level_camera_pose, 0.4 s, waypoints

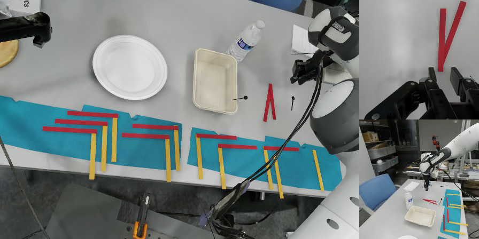R 649 739 516, 0 100 0, -100 0 0, 27. Camera 865, 29 88 38, 95 -31 0
R662685379500600500400500500027

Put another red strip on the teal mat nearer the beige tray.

R658704363499600500400499500021
